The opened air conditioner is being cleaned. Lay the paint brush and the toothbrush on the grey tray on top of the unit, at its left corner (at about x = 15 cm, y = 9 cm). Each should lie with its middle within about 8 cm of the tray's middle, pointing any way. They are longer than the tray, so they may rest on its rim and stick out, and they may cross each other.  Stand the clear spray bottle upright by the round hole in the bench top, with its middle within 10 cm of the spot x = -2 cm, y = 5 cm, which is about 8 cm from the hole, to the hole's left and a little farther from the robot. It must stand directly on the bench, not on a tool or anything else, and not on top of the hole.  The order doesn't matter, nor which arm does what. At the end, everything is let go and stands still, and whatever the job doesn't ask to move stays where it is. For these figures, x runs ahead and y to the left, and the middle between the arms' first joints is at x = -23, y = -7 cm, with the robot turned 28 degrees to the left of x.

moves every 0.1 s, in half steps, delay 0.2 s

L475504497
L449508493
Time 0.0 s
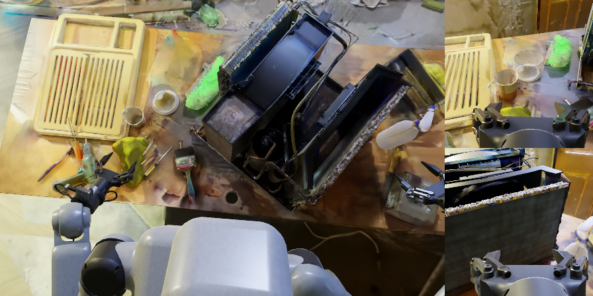C578 R636746287465559573590500544090e605721162 L414784302529559576594499465089e400739159

L412516489496502502500e456466503
L392520488496504502500e441456508
L373526484494504505494
L369528482492504505494
L367522482492506505485
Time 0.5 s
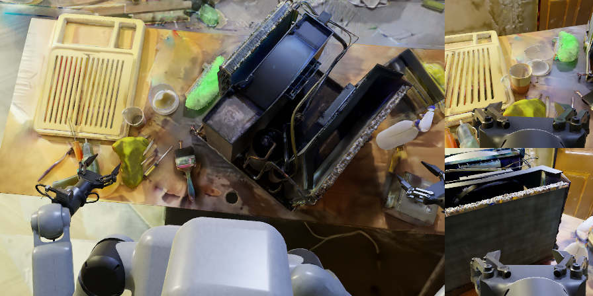C578 R636746287465559573590500544090e605721162 L395787299532560574592498462088e391733161

L367522482490508505488
L367524482489510505481
L368522484489512505486
L367522482489514507480
L365524482487514509486
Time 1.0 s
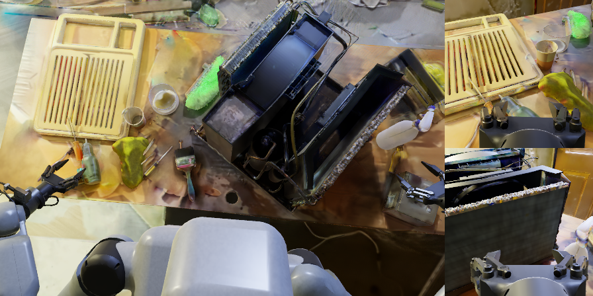C578 R636746287465559573590500544090e605721162 L364792295537566565588499452065e375725171

L369526482485516510480
L372526484483518512486
L388532486483518512491
L406534490485518512500
L437538495489514507500e464464572
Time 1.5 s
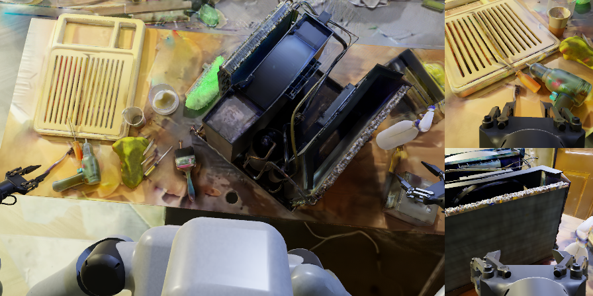C578 R636746287465559573590500544090e605721162 L336797292540576551579500438042e361718187

L462538502490508505500e472468559
L484528498492504505500
L494510497
hold
hold
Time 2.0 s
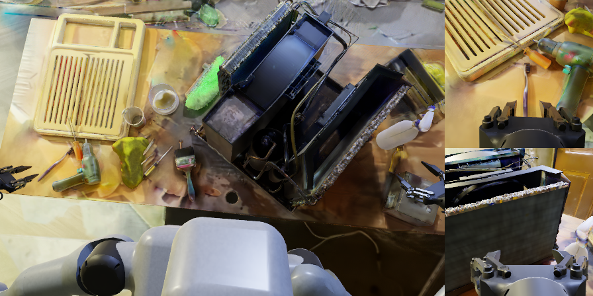C578 R636746287465559573590500544090e605721162 L325805291540582541572499431040e353712202

hold
L507528511
L515554525500502500500
L523568528
L521570528500504500500
L520560522
L514548519
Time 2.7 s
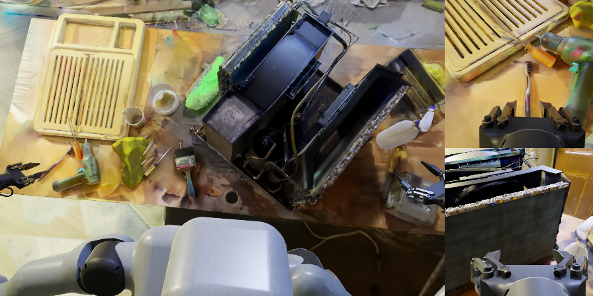C578 R636746287465559573590500544090e605721162 L329817297541581541571499430040e352713208

L512534515
L509524511
L505512508500500500460
L500504504500500500460
L500500500500500500471
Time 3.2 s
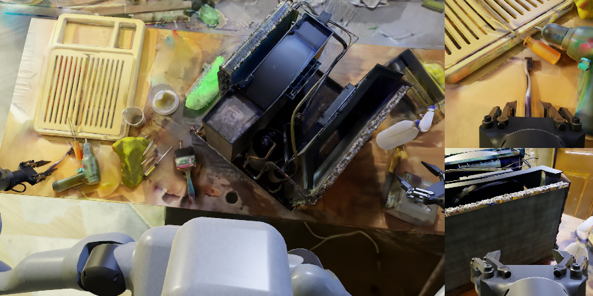C578 R636746287465559573590500544090e605721162 L332825300541582540571499429035e352716214

L500500500500500500490
L500500500500500500490
L500500502500500498490
hold
hold
hold
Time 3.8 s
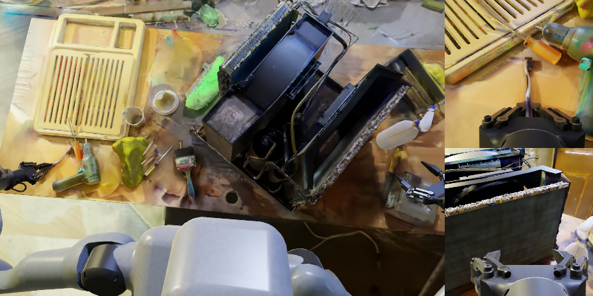C578 R636746287465559573590500544090e605721162 L331825300542582540571499429010e352716215

hold
L492474497
L481446496
L474422501502502502490
L474412505502506500490
L501420510502512500490
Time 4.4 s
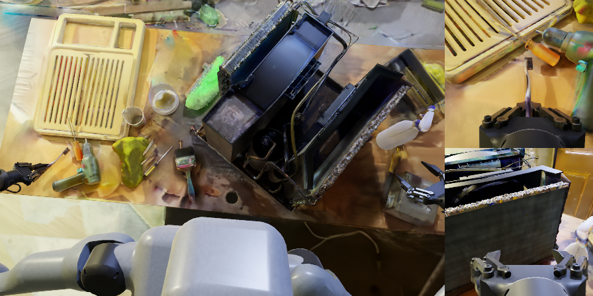C578 R636746287465559573590500544090e605721162 L329817299542581540571499429010e351713213

L524428521504514500490
L569432527504516498490
L593430526504518498490
L614426530504520498490
L616426530504518498490
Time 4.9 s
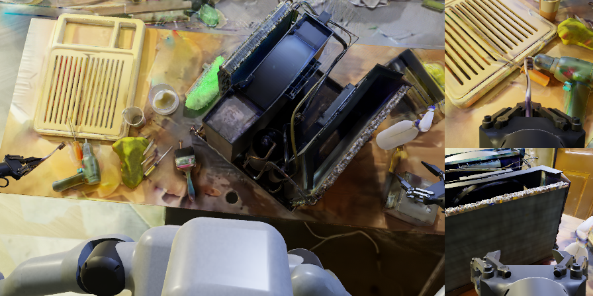C578 R636746287465559573590500544090e605721162 L338799302548580536562498421010e351709208

L618428527504518498490e502486484
L617430525502518498490e499482492
L617432525502516500490
L618428527502516500490
L617430525502516500490
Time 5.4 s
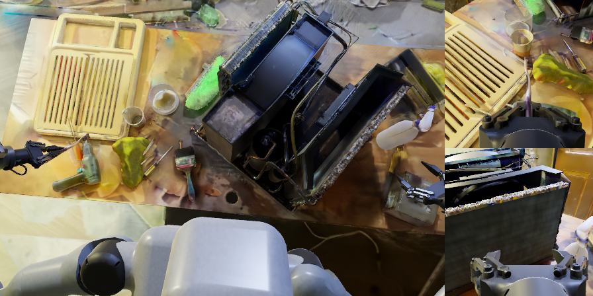C578 R636746287465559573590500544090e605721162 L366781309554579530551498414010e352708204

L617430525502516500490
L619430525502518500490e490478533
L617430525502518500490e489474543
L615434524502516500490
L615434524502514500490
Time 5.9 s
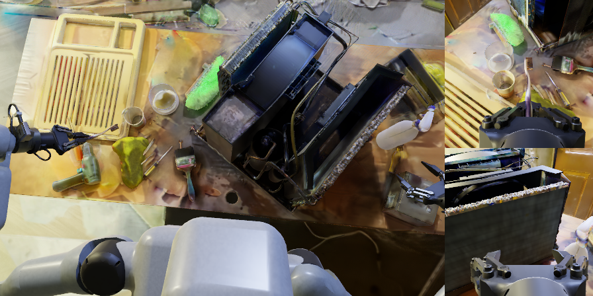C578 R636746287465559573590500544090e605721162 L395764315558578523539498408010e351705211

L615432524502514500490
L617434524502514500490
L615436524502514502490
L615436522502514502490
L615436524504514500490
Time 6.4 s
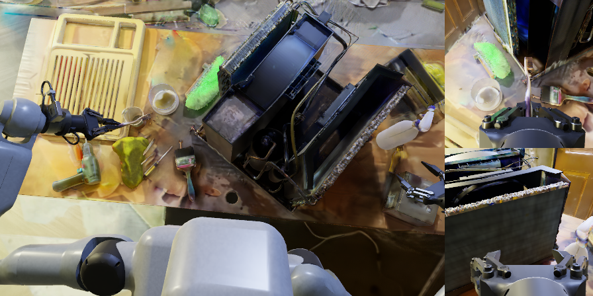C578 R636746287465559573590500544090e605721162 L425748320560578516529497404010e349698228

L615438524502514500490
L615440522502514502490
L613442524502514502490
L613446524500512502490
L611450526500510504490
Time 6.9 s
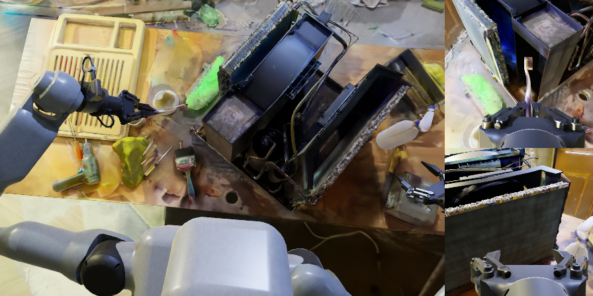C578 R636746287465559573590500544090e605721162 L455733326563577509517498401010e355683252

L611454526502510504490
L613456526502510504490
L617462525500510504490e591414577
L617466525502510504490e600418570
L599488523503506506490
